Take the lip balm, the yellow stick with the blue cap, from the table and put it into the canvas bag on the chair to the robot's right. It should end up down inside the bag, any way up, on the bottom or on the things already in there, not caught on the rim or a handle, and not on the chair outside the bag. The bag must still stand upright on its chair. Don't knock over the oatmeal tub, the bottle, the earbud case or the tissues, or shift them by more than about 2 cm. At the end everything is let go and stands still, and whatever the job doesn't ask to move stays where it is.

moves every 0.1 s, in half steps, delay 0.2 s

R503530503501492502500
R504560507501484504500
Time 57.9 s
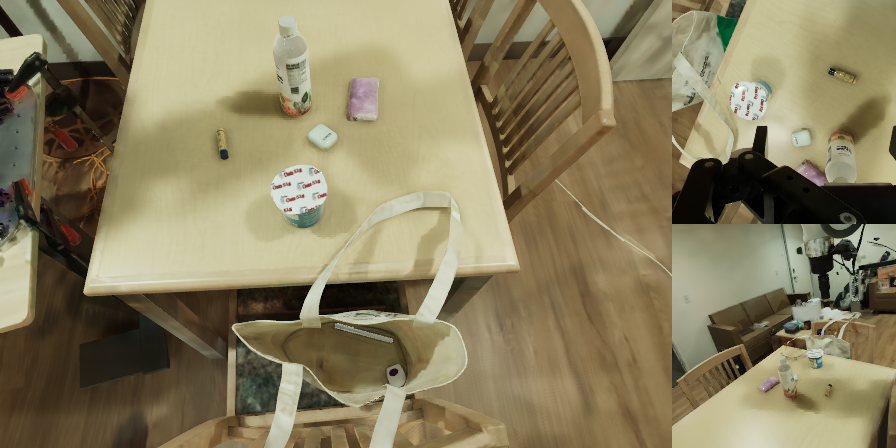C562 R442572380511597479449524582088e317490372

R506562507501482504500
R508578508503476503495
R509584510505468503495
R508584508505466503500
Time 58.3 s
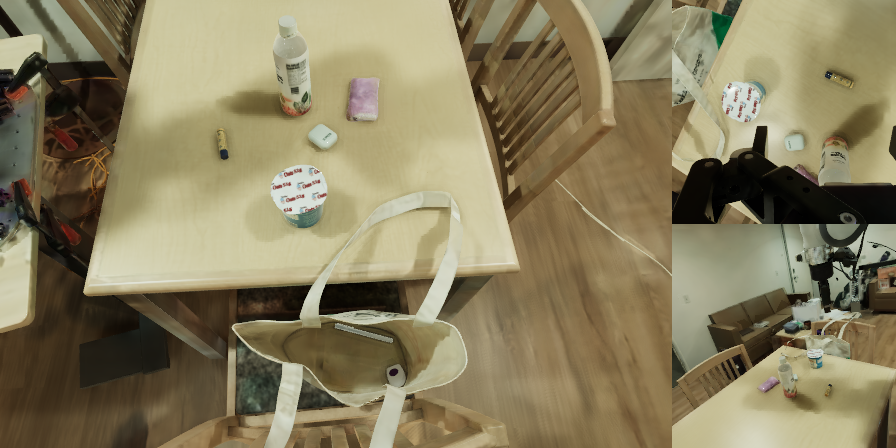C562 R442579381510597479444523580088e319490372

R507590511505462505500
R507592511506458507500
R507572511505464505500
R507576512508462506491
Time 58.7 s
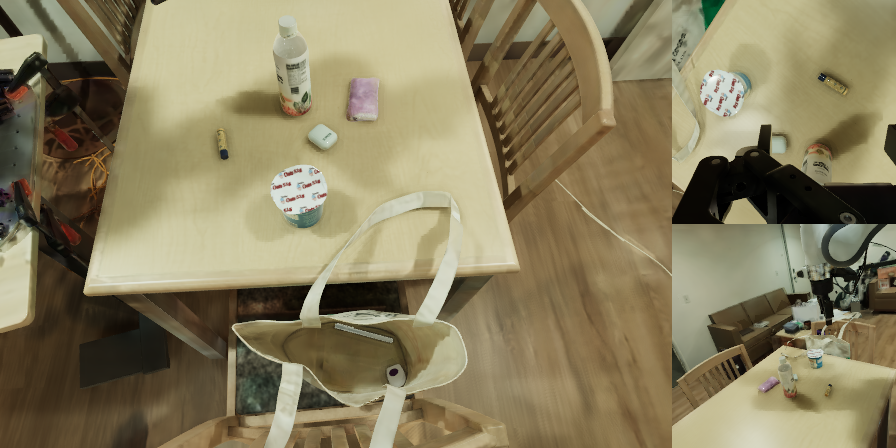C562 R443591382511598482431520570083e324490372

R508580514508456506491
R507562512507466504493
R507568511507464504496
R507574512508458506500
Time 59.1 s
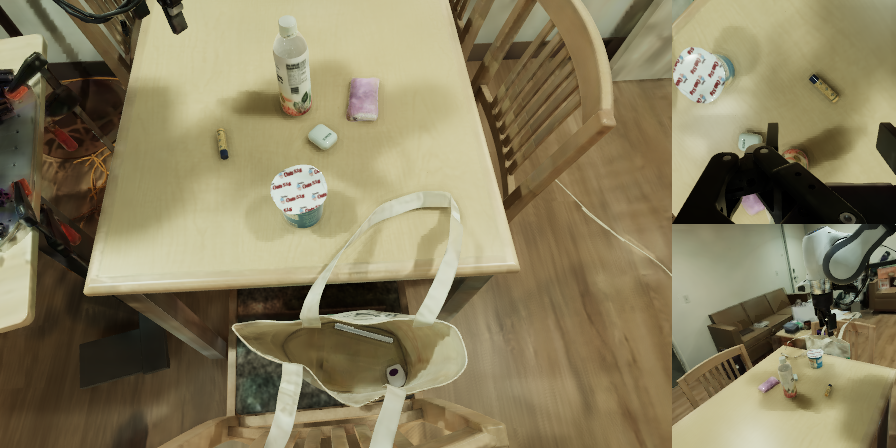C562 R444601383510598485420517557073e329490373

R508586514508452508491
R510594514508448508500
R510600514508448508492
R512602513508448508500
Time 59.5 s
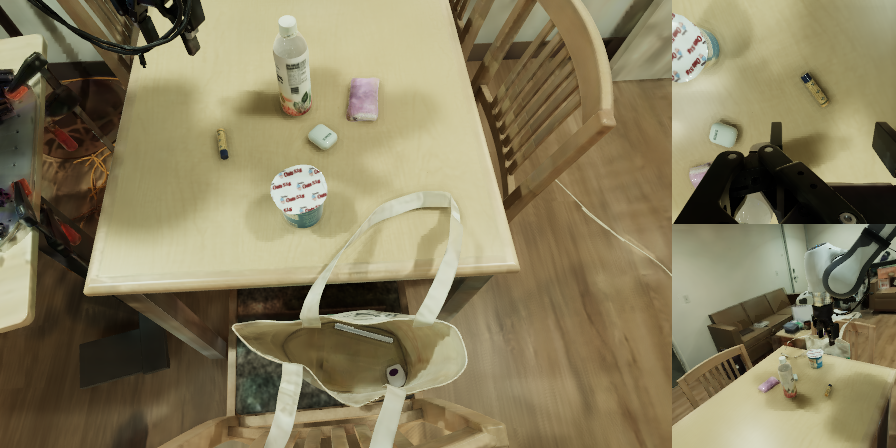C562 R444613385508599489408512538067e336491374

R511572510507462504500
R510572508505464505495
R513574509505460505495
R513560509505466503495
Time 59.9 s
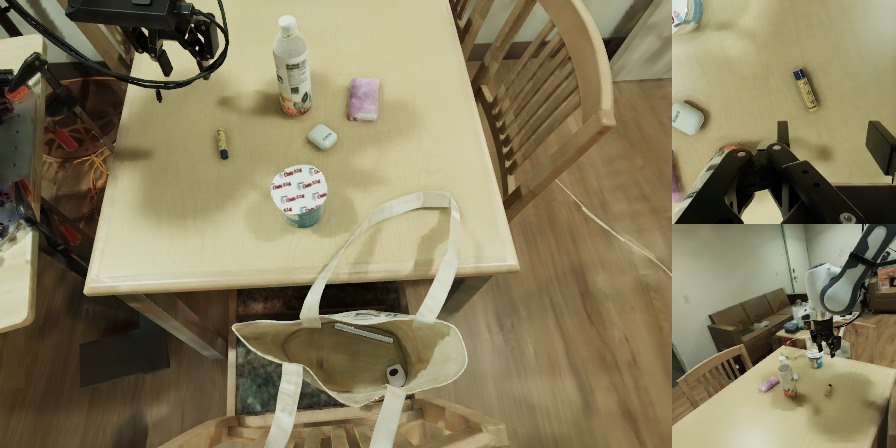C562 R444627386505600494401506516060e347493377

R517570508505466503500
R519578509505464503500
R519576509505466503500
R521584509505470503500
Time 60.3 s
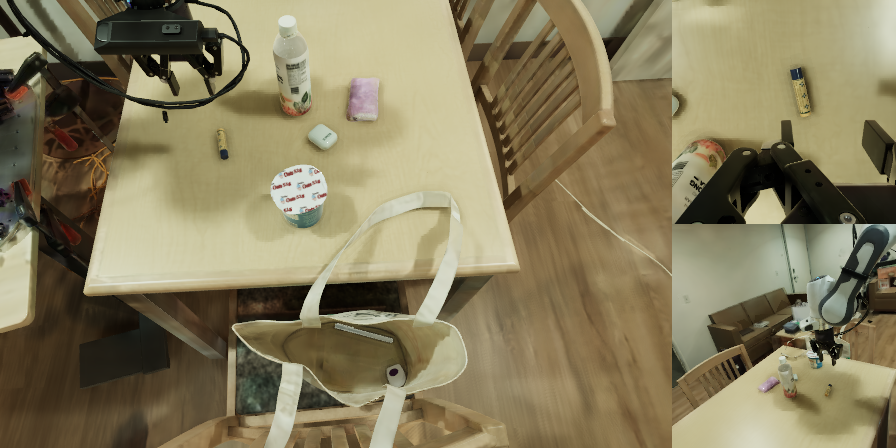C562 R444637387503600496400503498055e355495380

R522582506505474503500
R521578503505478503500
R521568503504480501500
R521548501504486499500
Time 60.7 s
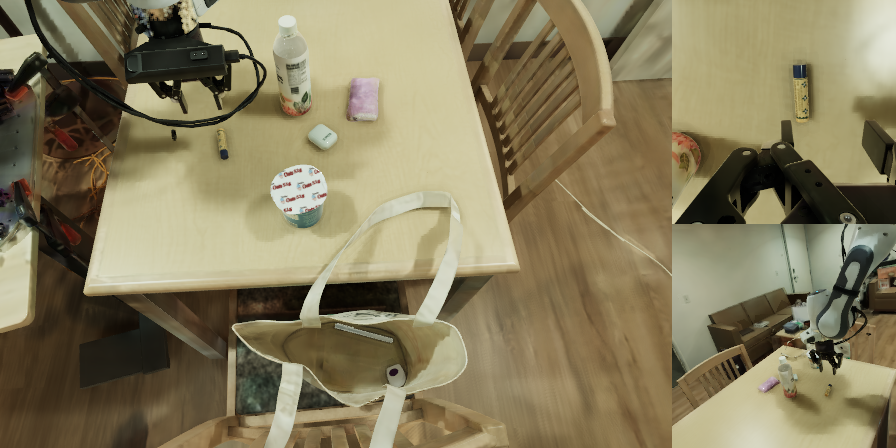C562 R444649389500600498401500484055e364500383

R519538501504492499500
R519530501503496497500
R517526502
R515524502
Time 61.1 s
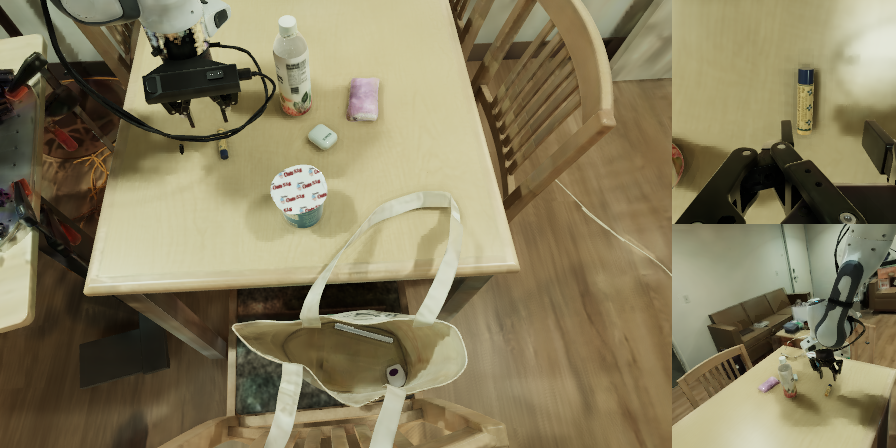C562 R445657389499600498403498477055e371504384

R515522500
R515520500
R515520500
R515518500
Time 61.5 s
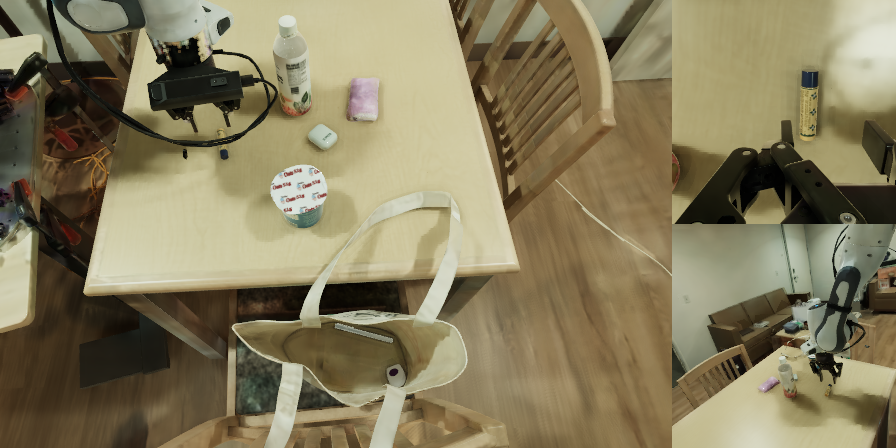C562 R445660389499600498403499477055e373506384

R515514500
R515508500
R515504500
R513500501
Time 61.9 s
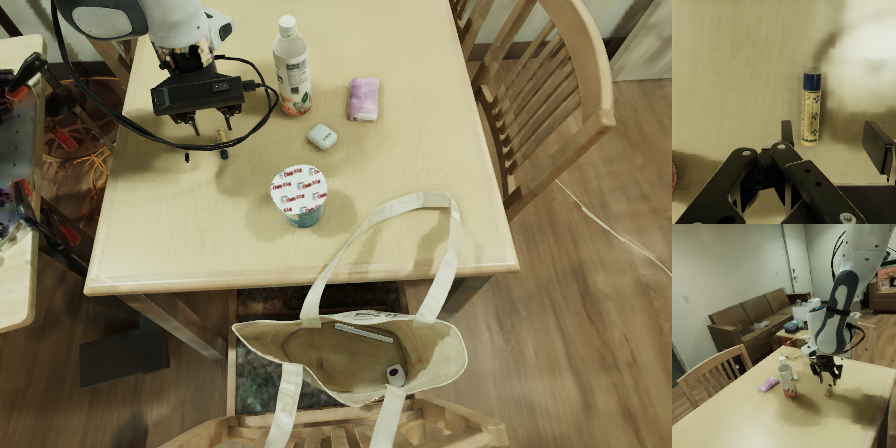C562 R445663389499600498403498477055e375507385

R513500501
R510500499
R506500498
hold
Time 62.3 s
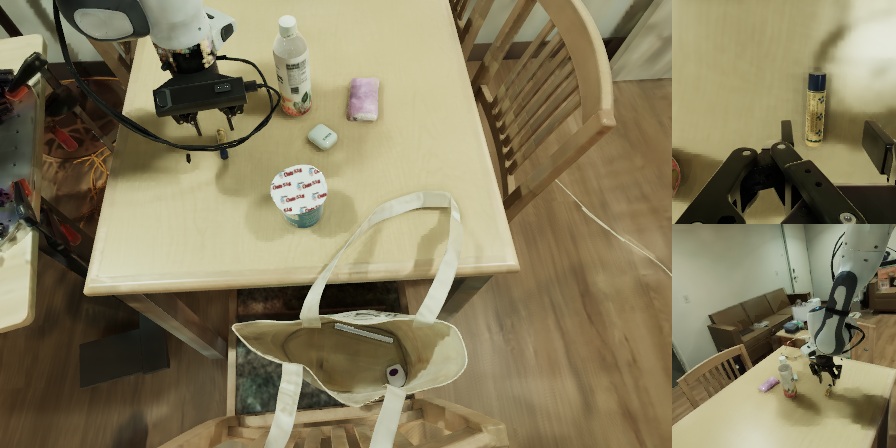C562 R446663389500600499403500477055e376508384

hold
hold
hold
hold
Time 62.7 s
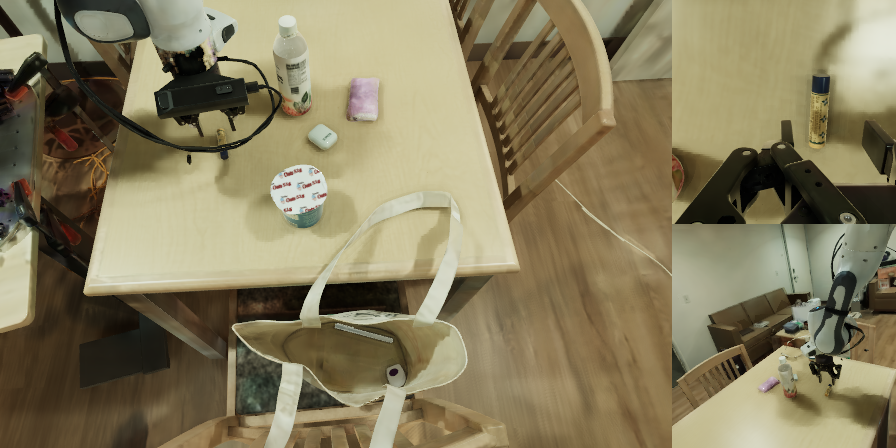C562 R447663389500600500403500477055e376508384

hold
R500516500500500500493
R499530498500500500493
R499540498500500500495
R499542498
R502532499
R504524499500500500493
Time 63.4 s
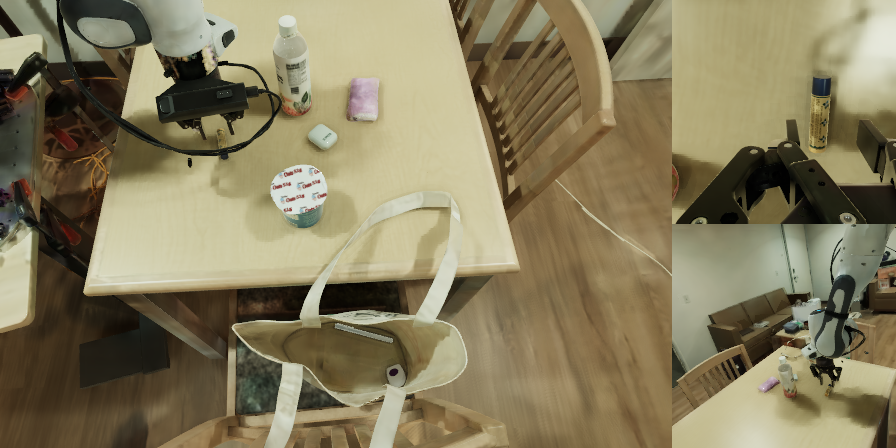C562 R446666389500600500403500477048e378509384

R504520501500500500493
R504518499500498500494
R502520499
R502520499
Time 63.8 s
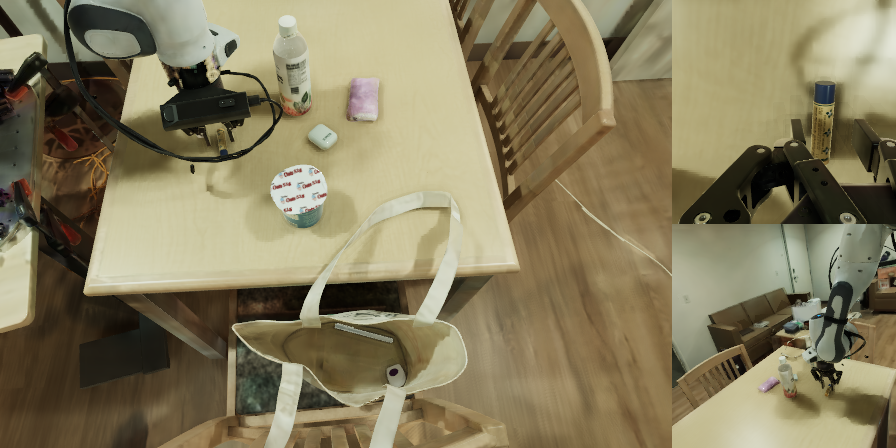C562 R446670389500600500403500477041e381512385

R502518499
R502512499
R502506499
hold
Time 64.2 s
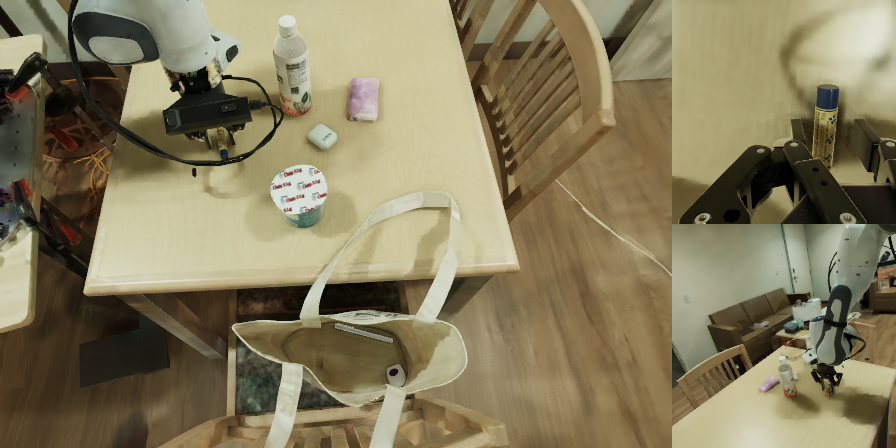C562 R446673389500600500403500476041e383514385

hold
hold
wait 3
R500500500500500500460
R500500500500500500460
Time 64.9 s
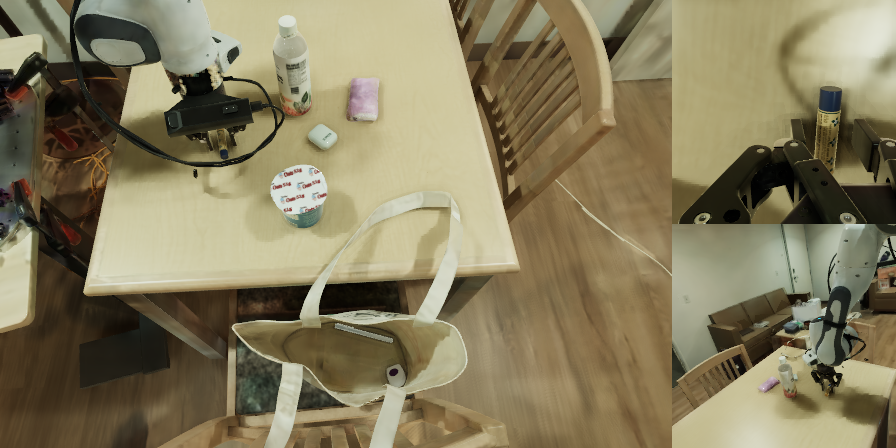C562 R447674389500600500403500476041e383515385

R500500500500500500461
R500500500500500500471
R500500500500500500481
R500500500500500500484
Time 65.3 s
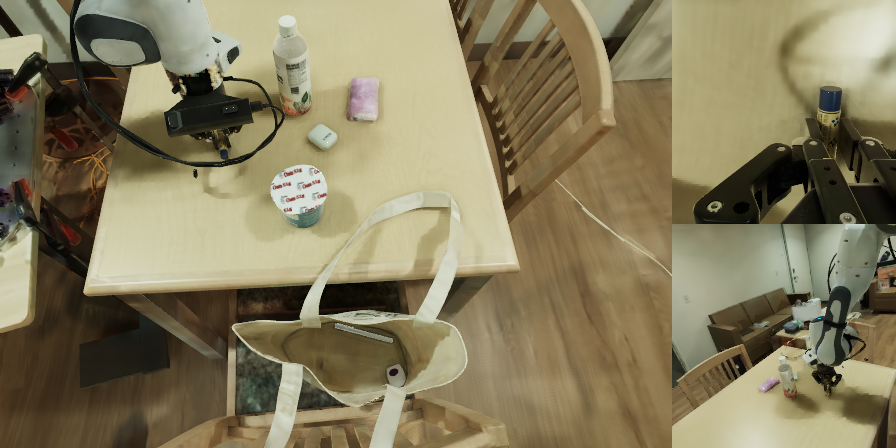C562 R447674389500600500403500476017e383515385

R500500500500500500484
R500500500500500500484
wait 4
R500466500
R500432500
R499386498500504500490
R494348493500506500490
R493326475498510499490
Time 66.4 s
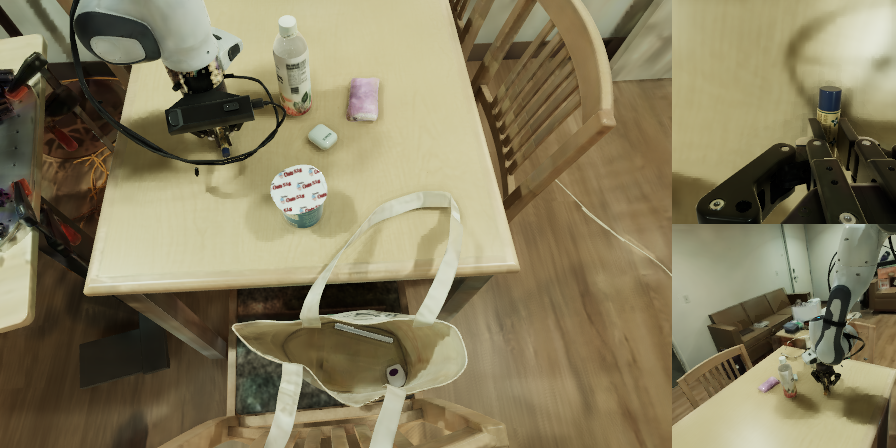C562 R448671389502600500403502476015e381513384

R491320457496516499490
R497344426495520497490
R508370405495522497490
R512416397495522497490
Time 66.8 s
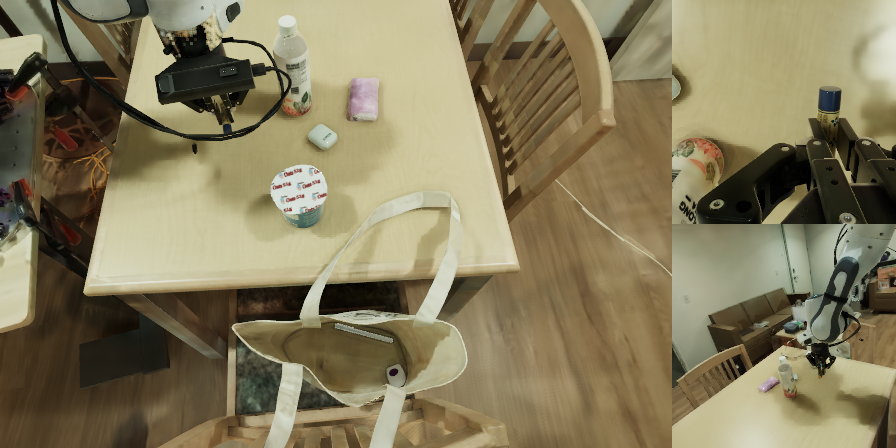C562 R453653387504600501402504479015e371504382

R515450401495520497490
R521472407496518499490
R516484436496512501490
R522490436496512501490
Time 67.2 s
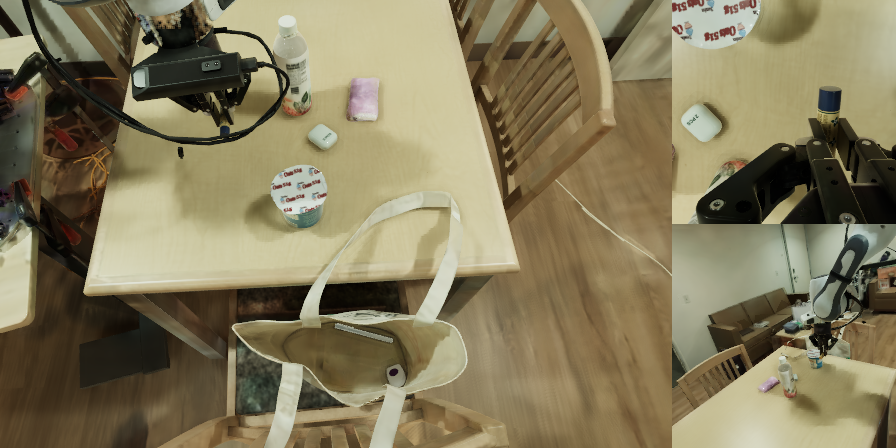C562 R458637373509600499401509488015e362498377

R529496432496512501490
R537500420498514499490
R531502432498512499490
R535504431498512499490
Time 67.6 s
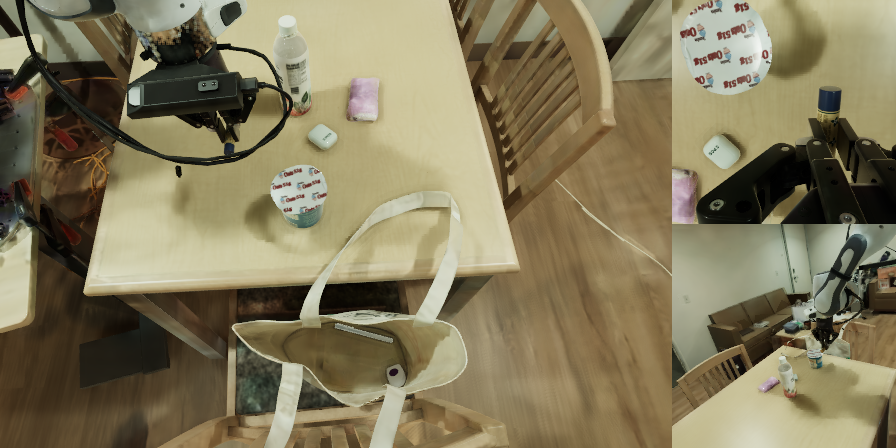C562 R462635361512599498401512496015e363499375

R539504429499514496490
R548504423499516496490
R541504435499512496490
R542506433498512494490
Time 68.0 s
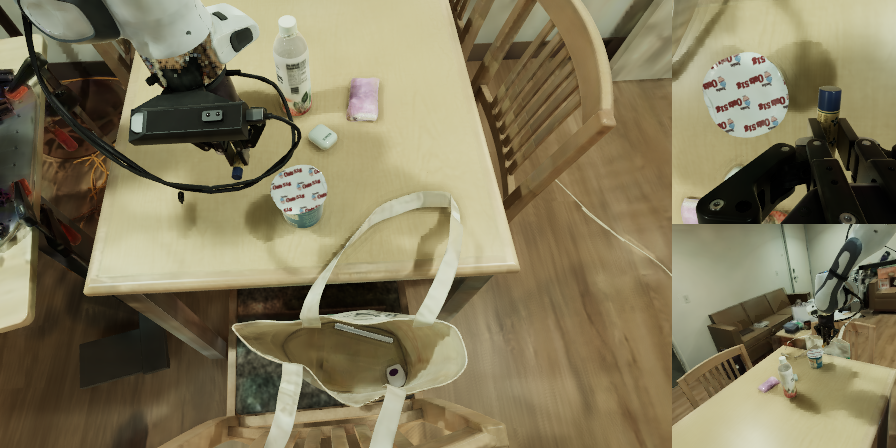C562 R467635350513599496401514503015e367501372

R545508430498512494490
R550510423498514494490
R543508435498512494490
R544512432498512494490
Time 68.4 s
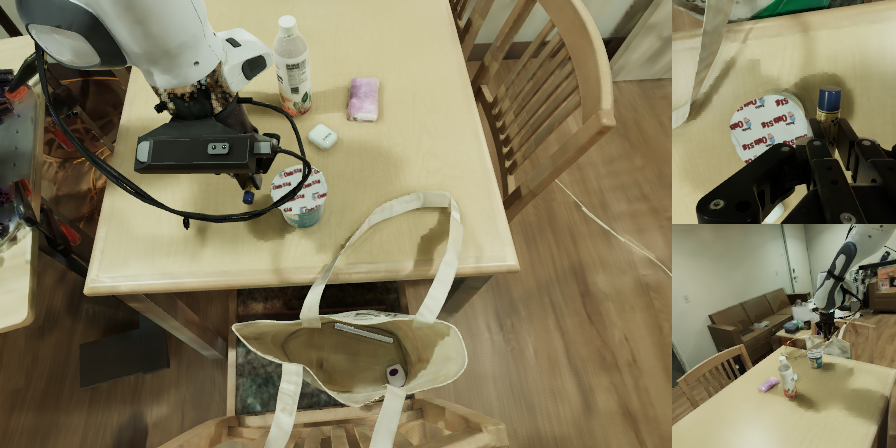C562 R473635339516599494402516509015e371504370

R547512429498514494490
R552514422498514492490
R545512436498512494490
R546514434498512494490
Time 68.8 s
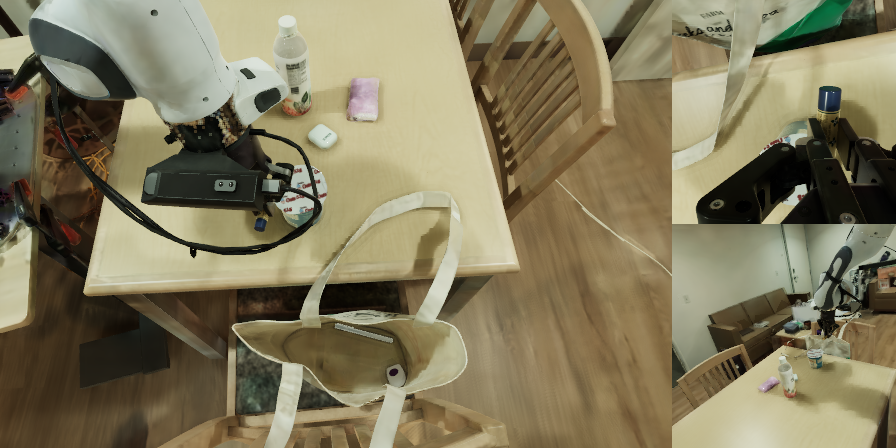C562 R478637329518598493403519516015e376507367

R548516431498512494490
R554516423498512494490
R545514436498510494490
R547518436498508494490
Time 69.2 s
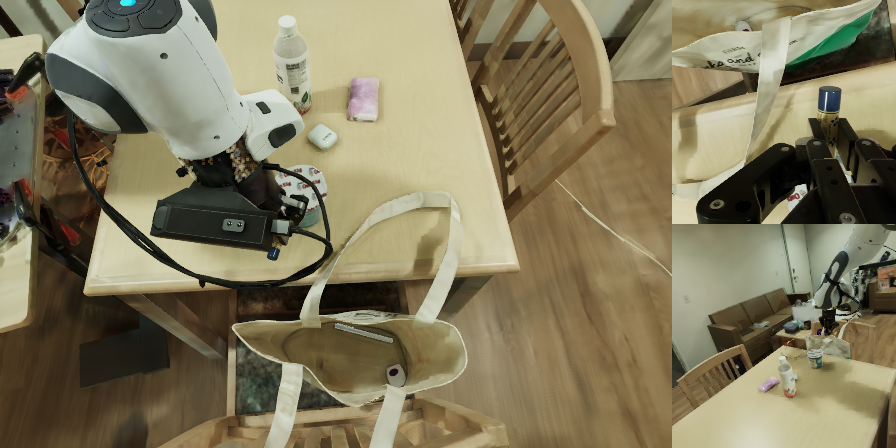C562 R483638318521597491405522522015e380512363

R551520435498510494490
R557522427498510494490
R549520441499508496490
R550522439501508496490
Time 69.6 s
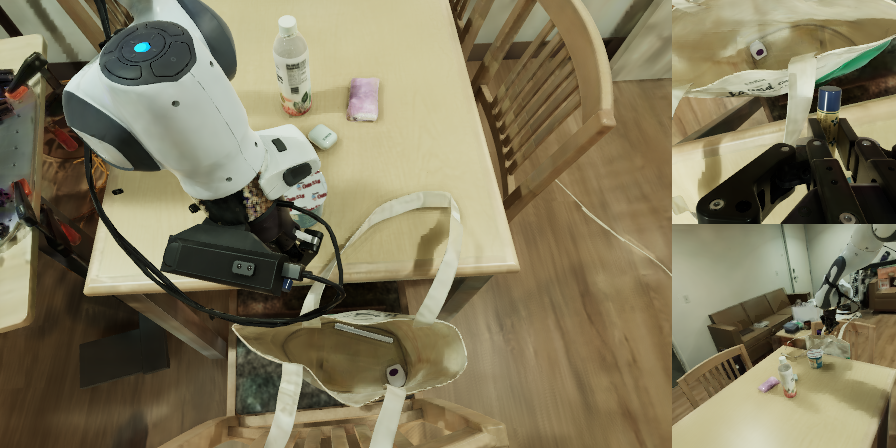C562 R489641307523597489407525526015e385517360

R549524443501506498490
R548522446501506498490
R543520451
R533516468502504501490
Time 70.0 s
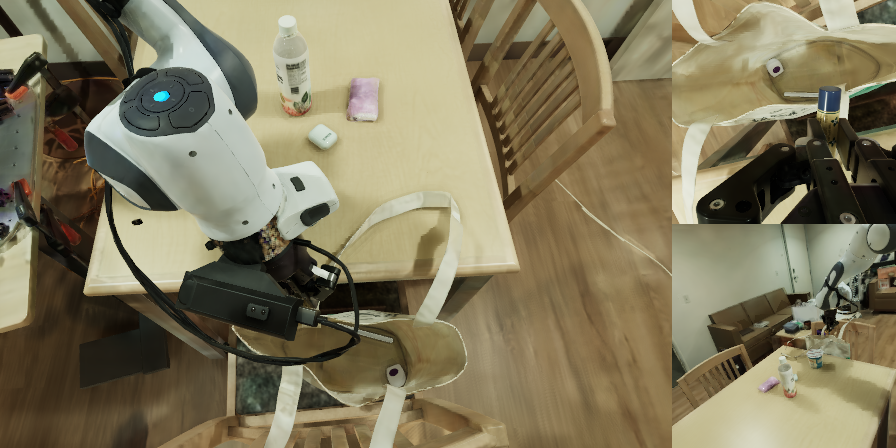C562 R494643297525596486409528530015e389524355

R529512478
R524510483
R523508486
R520506489
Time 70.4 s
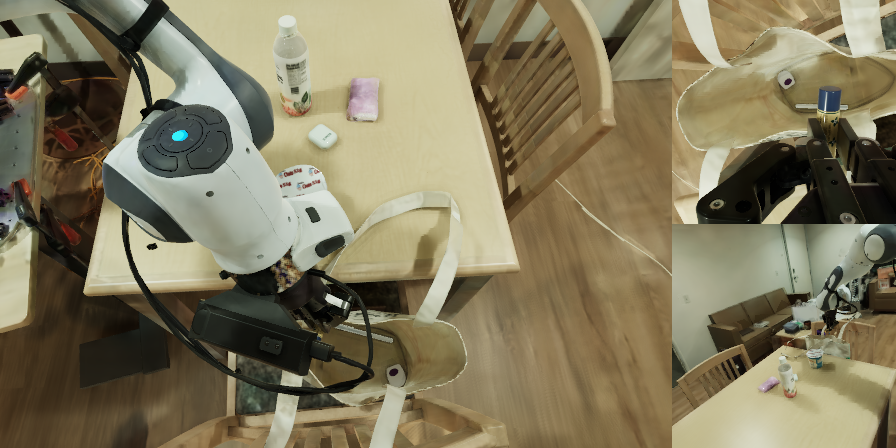C562 R498646290526595485410529531015e392530352

R516506490
R514506492
R514506492504500501490
R515506494
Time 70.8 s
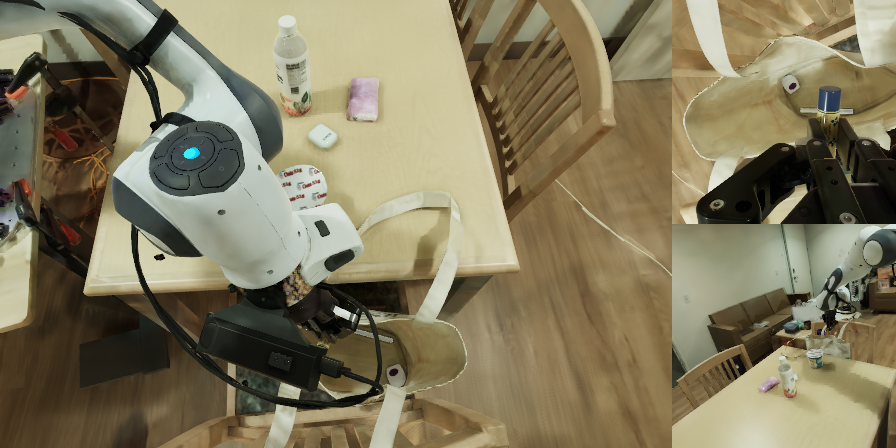C562 R500647287526595485410530532015e393533350

R512506499
R509504504
R506502509
R505500511
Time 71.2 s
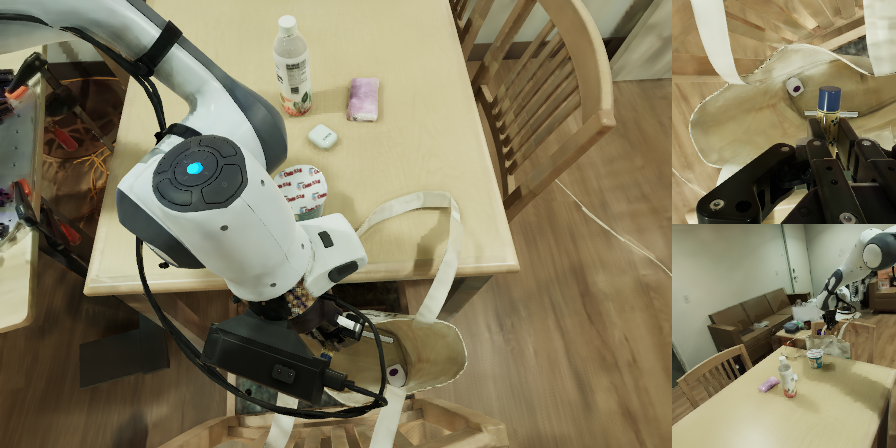C562 R501648285527595485410530532015e394535349

R503498512
R503498510
R502500506
hold
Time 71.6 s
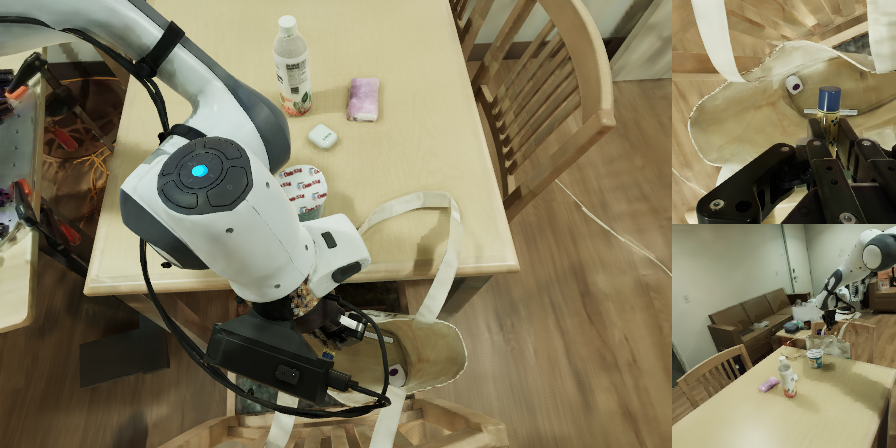C562 R502648285526595486410529533015e394535348

hold
hold
hold
hold
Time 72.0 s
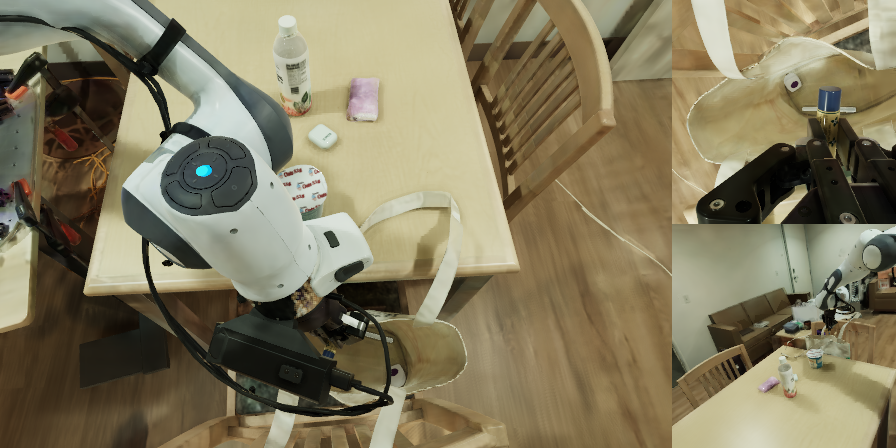C562 R502648286526596487410529533015e394536348

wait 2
R507524496
R512552493
R520578489500502500490
R526594483
R532592479
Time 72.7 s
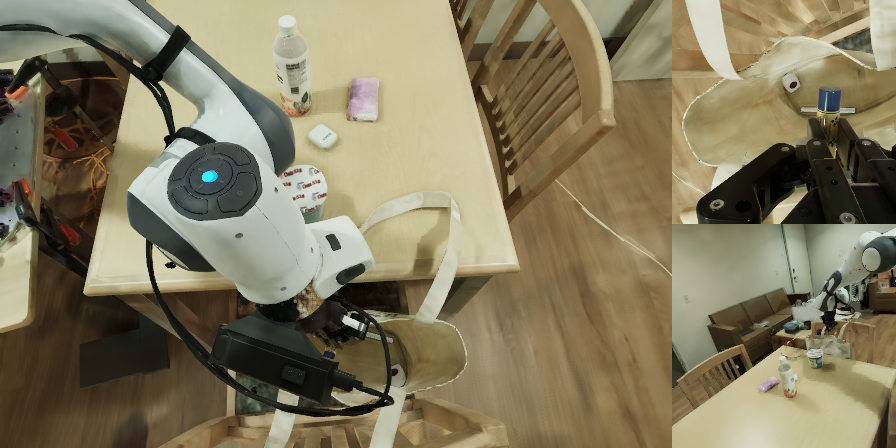C562 R503651286525596487410528532015e395538348

R535592476499504496490
R537586476498504494490
R537578476498506494490
R532554479498506494490
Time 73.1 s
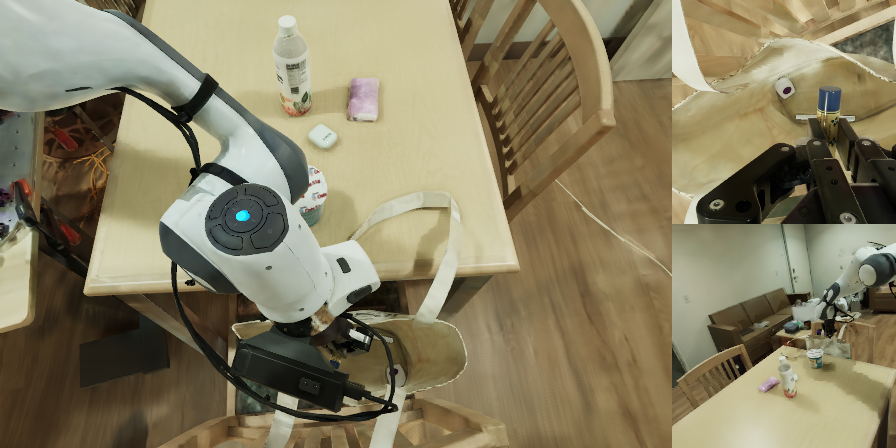C562 R505665285523596487409526532015e399549346

R530544480498506494490
R526536483498506494490
R523534484501506496490
R519532485501506496490
